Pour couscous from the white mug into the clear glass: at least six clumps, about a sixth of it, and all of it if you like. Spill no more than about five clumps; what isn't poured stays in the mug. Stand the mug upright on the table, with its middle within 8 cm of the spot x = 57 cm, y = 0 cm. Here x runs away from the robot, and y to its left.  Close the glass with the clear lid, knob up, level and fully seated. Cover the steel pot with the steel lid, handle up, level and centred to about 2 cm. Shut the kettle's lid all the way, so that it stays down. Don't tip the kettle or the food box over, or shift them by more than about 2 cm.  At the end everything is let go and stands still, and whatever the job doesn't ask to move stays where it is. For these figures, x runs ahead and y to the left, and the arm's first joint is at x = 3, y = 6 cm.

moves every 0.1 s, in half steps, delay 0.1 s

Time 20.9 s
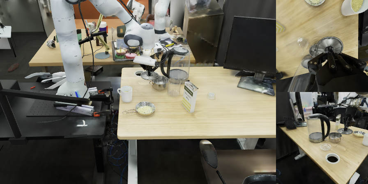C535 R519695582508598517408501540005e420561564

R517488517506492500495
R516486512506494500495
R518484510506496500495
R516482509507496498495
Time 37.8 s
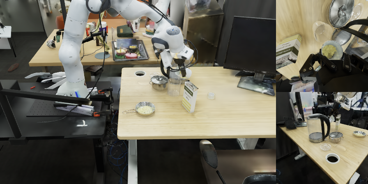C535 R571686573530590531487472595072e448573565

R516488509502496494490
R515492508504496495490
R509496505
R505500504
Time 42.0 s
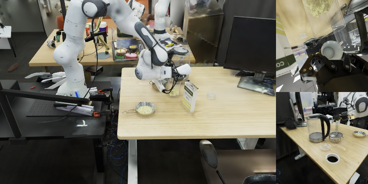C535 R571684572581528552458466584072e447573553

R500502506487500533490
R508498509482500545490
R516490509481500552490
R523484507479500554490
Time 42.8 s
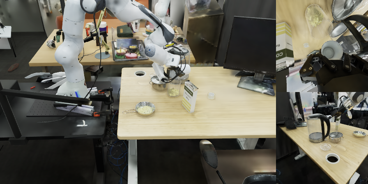C535 R569682574558567546473462589072e441569559

R441464467502534547490
R424462459504536546490
R415464460506536545490
R413464466508536545490
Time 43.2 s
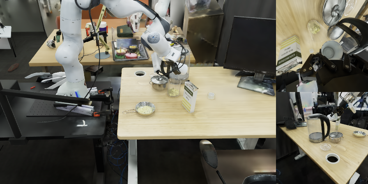C535 R561677570548578540496457590072e434565561

R415470470508534545490
R420476472508534545490
R429482472508534545490
R434488472508534545490
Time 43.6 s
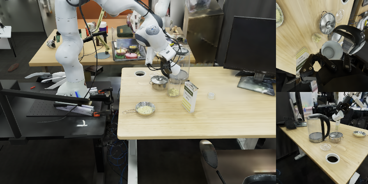C535 R548674565535586538521453586072e425562560

R440494468507534543490
R445498465507536543490
R450502464506536545490
R454504462506536545490
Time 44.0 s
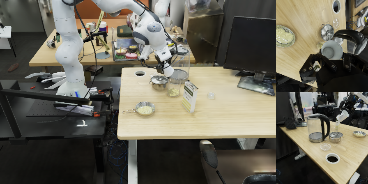C535 R538674562521590539545456578072e422561559

R462508461506534545490
R468508461506534545490
R476514460506534545490
R482522457504534546490
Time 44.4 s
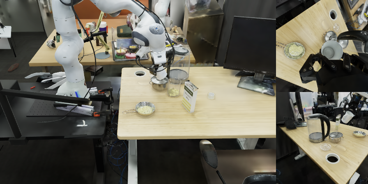C535 R529676558507591542565464567072e422561558

R489534458504534546490
R495544458505534549490
R503560460505532549490
R509574460505532549490
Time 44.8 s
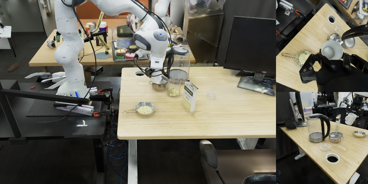C535 R523680555494588547582477553072e428564556

R523590467501528544490
R535600472501524538490
R544604480501522535490
R544602486502518528490
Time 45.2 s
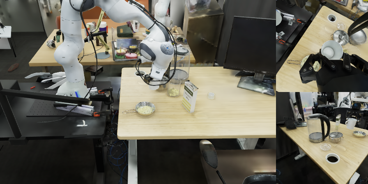C535 R523693552484585551590492542072e440569553

R542594489501514520490
R537580488501510514490
R535566488499508510490
R532554488498508509490
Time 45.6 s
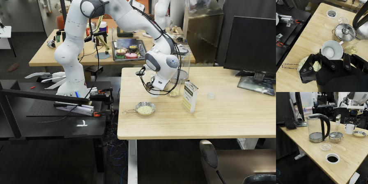C535 R525705552479582553592499538072e450575551

R531538490498506506490
R531534490497506503490
R528532490496506502490
R526534491496506502490
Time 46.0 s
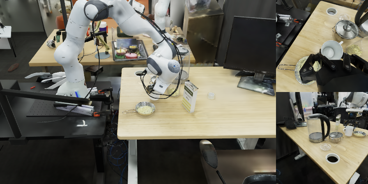C535 R526708552478581554593500538072e453578550

R525536490496504502490
R525538490494504500490
R528538490496504499490
R526534491
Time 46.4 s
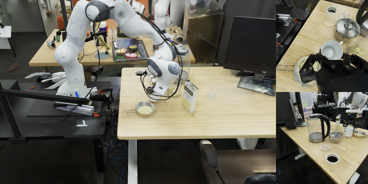C535 R525711552478581554593501537072e455579550

R526528491
R526524491
R528520493
R526520491
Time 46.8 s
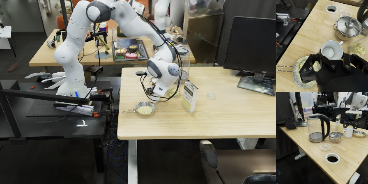C535 R526712551478581554593501536072e456580549

R525518493
R525520493
R521518494
R514514496
R508512497
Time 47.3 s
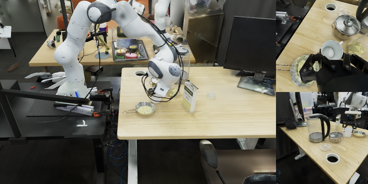C535 R528713551479582553593500536072e456581549

R503512497
R500512497
R500512497
R498512499
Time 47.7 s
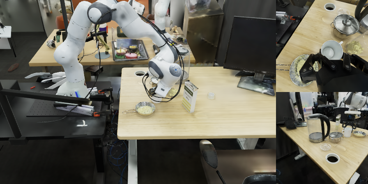C535 R529713551479582553594500535072e457581549

R498512499
R498512499
R498512499
R498512499
R498512499
R498512499
R498512499499500502516
R498512499499500502516
R497512497499500502516
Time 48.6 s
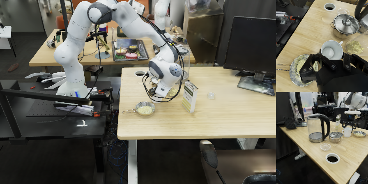C535 R529714551479582553594501535082e458582549

R496508499499500502511
R497498500
R499488502
R499484502
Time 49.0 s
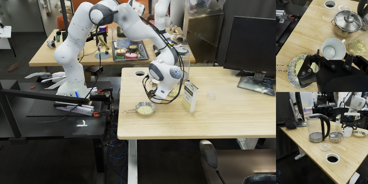C535 R529716550479582553594501535088e459583548

R496486502
R493486502
R492488503
R492490503
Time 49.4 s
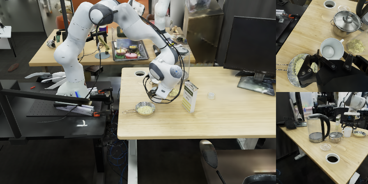C535 R530716550480583553594501535088e458583548

R489494504
R491476495
R495460485
R503440473
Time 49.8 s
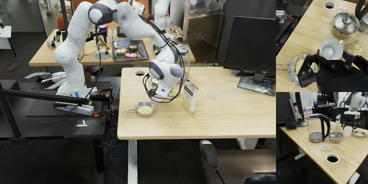C535 R530713551480582553594500535088e457581549

R507428461
R505404464494500500461
R501388472492502501461
R485410508486504498464
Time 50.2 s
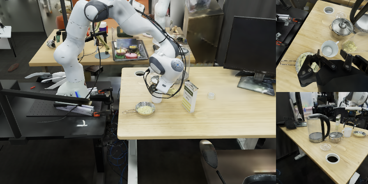C535 R531699547480583552594501534071e450576550

R470436540481506497474
R452466567479508497483
R457490558481506497493
R456500562480508496500
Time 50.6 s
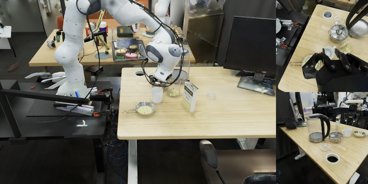C535 R527691555482586547595502532049e442570554

R457502561478508494500
R456500568477510493500
R465498555480508493500
R466496560480508493500
